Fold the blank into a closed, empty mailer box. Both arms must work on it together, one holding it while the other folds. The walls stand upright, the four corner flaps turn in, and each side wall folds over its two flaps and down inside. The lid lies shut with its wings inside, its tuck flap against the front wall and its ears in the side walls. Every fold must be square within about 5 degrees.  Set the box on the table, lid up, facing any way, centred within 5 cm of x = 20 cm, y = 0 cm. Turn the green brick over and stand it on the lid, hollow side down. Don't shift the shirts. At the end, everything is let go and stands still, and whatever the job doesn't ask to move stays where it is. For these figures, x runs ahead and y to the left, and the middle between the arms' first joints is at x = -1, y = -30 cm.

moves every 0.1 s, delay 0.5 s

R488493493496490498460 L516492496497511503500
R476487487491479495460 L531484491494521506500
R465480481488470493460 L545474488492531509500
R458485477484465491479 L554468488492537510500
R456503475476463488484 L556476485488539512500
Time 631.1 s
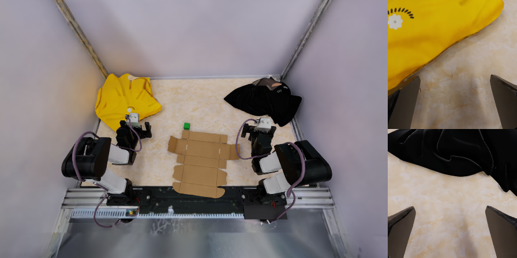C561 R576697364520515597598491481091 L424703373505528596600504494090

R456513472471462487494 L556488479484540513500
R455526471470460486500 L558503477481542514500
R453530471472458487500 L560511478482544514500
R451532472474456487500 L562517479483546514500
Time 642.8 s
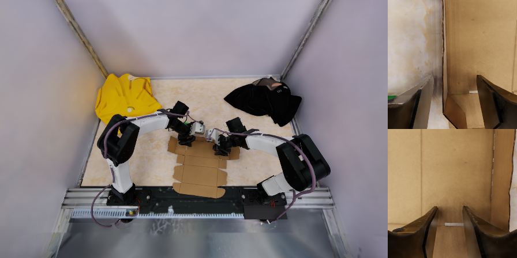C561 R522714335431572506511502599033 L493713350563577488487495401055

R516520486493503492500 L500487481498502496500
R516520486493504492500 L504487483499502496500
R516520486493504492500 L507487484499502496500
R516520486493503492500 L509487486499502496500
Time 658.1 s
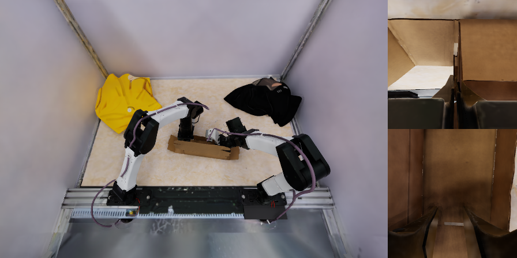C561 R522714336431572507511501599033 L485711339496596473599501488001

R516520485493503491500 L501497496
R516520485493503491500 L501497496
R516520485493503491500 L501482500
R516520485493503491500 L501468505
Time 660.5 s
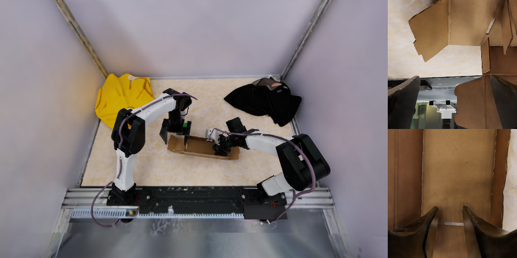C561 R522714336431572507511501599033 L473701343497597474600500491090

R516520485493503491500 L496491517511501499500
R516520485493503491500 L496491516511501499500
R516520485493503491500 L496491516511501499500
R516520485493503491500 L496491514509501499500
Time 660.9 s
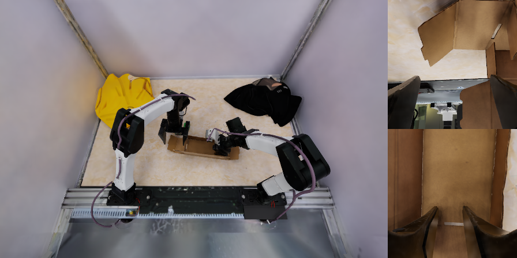C561 R522714336431572507511501599033 L471702343497597475600500490090

R516520485493503491500 L497494510506500500500
R517520485493503491500 L498499505
R517520485493503491500 L500503502
R516520485493503491500 L501502501
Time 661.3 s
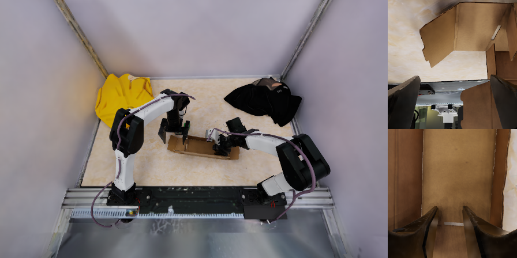C561 R522714336431572507511501599033 L471701345498597478599500490090

R516520485493503492500 L501502500
R516520485493503492500 L501502499
R516520485493503491500 L501502499
R516520485493503491500 L501502499
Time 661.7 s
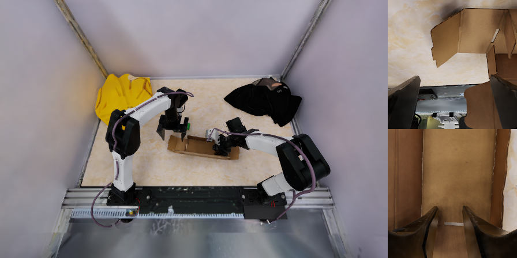C561 R522714336431572507511501599033 L470699348498599485599500489090

R516520485493503491500 L501502499
R517520485493503491500 L501502499
R517520485493503491500 L501502499
R517520485493503491500
R516520485493503492500
R516520485493503492500
R516520485493503491500 L508501496502501500460
R516520485493503491500 L514499493504501500460
R516520485493503491500 L520498489506502499460
R517520485493503491500 L524497486507502499476
R517520485493503491500 L524495486508501499480
R517520485493503491500 L524490489510500498491
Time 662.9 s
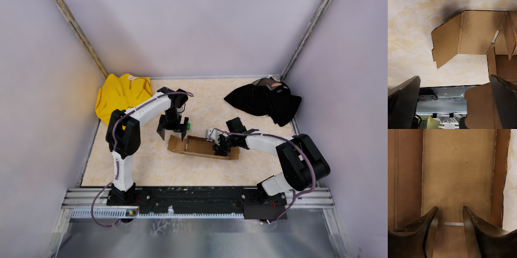C561 R522714336431572507511501599033 L470699348498599485599500489085

R516520485493503492500 L524490491511498498500
R516520485493503492500 L522493491511498498500
R516520485493503492500 L517495493509498498500
R516520485493503491500 L509499497507497498500
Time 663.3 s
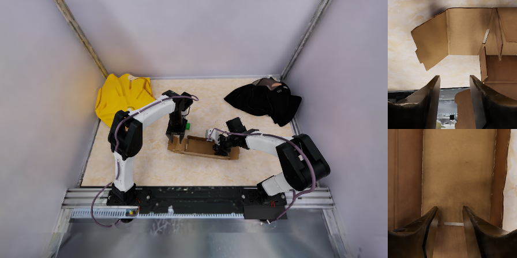C561 R522714336431572507511501599033 L475701344497599486599501486033

R516520485493503491500 L504502501506497498500
R516520485493503491500 L502503502506497498500
R516520485493503491500 L501503502505498498500
R517520485493503491500 L502501502505498498500
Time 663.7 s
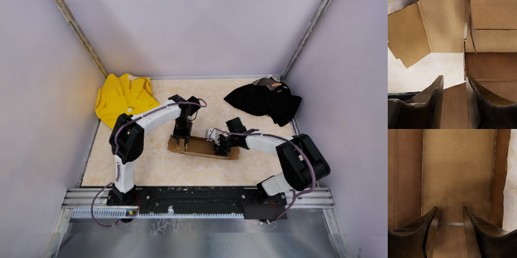C561 R522714336431572507511501599033 L481701341497600492599501485028

R517520485493503491500 L502500502505499498500
R517520485493503491500 L502501502504499498500
R516520485493503491500 L502502501504499498500
R516520485493503492500 L501499501504499499500
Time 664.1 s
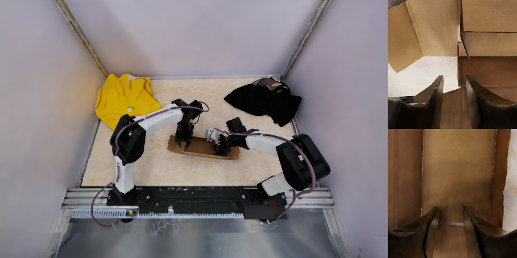C561 R522714336431572507511501599033 L483704339497600494599502485028

R516520485493503492500 L501498501504499499500
R516520485493503491500 L501496501503499499485
R516520485492503491500 L501495501503499499485
R517520485493503491500 L500495500503499499489
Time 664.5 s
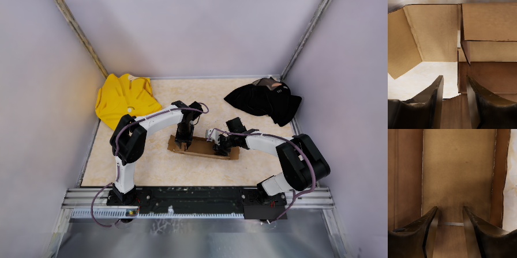C561 R522714336431572507511501599033 L483707339498600495599501485028

R516520485493503491500 L501495500503499499500
R516519486493503492500 L500495500503499499500
R516519486493503492500 L501494501
R516520485493503492500 L501495501502499499486
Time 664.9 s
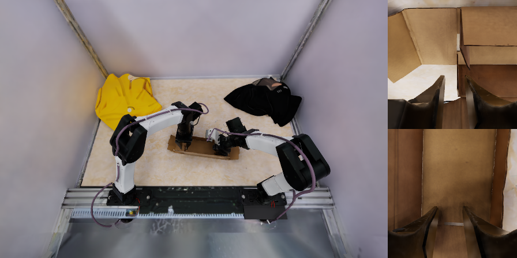C561 R522714336431572507511501599033 L484707340498600496599501485020

R516520485493503492500 L501497501501500500486
R516520485493503491500 L500500500500500500492
R517520485493503491500 L497502499
R517520485492503491500 L497502499
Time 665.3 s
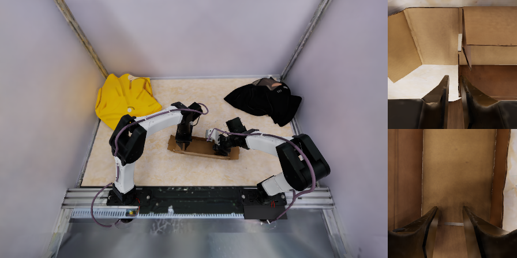C561 R522714336431572507511501599033 L483707340498600497599501486014

R517520485493503491500 L498502498
R516519485493503491500 L498502498
R516519485493503491500 L498502499
R516519485493503491500 L497502499
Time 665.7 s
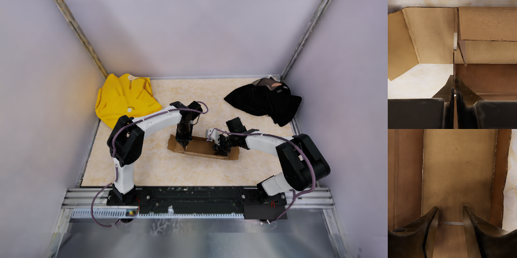C561 R522714336430571507511501599033 L484706340501600499599499487001

R516520485493503491500 L498501499
R516520485493503491500 L498501499
R516519486493503491500 L498501499
R516519485493503491500 L498501499
R516519485493503491500 L498501499
R516519485493503491500 L498501499
R516520485493503491500 L498501499
R516519485493503491500 L498501498
R516519486493503491500 L499501498
R516519485493503491500 L498501499
R516520485493503491500 L498501499
R516519485493503491500 L498501499
R516519485493503491500 L499501498
R516519485493503491500 L499501499
R516519486493503491500 L498501499
R516519486493504491500 L498501499
R516519485493503491500 L498501499
R516519486493503491500 L499501499
R516520485493503491500
R516519486493503491500
R516519486493503491500
R516519485493503491500
R516519486493504492500 L499502501492500502500
R516519485493503491500 L499504504485500503500
R516520485493503491500 L500506505478500504500
R517520485493503491500 L500507505475498503500
R516519486493503491500 L499505503481497501500
R516519485493503491500 L499503501489498500500
R516519486493503491500 L499502499495498499500
R516519486493503491500 L499501499497499499500
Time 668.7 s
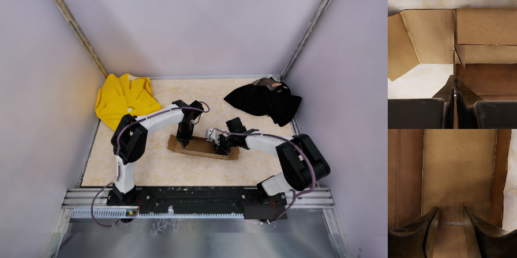C561 R522714336430572507511501599033 L485706341498600493599501484001

R516519485493503491500 L499501499497499499500
R516519486493503491500 L499501499497499499499
R516519485493503491500 L499501499497498499499
R516519485493503491500 L499501499497498500500
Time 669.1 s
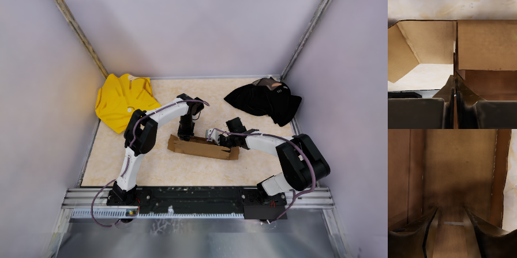C561 R522714336430572507511501599033 L485708343496597477599501485001

R516519486493504491500
R516519486493504491500
R516519485493503491500
R517519485493503491500
R517520485493503491500
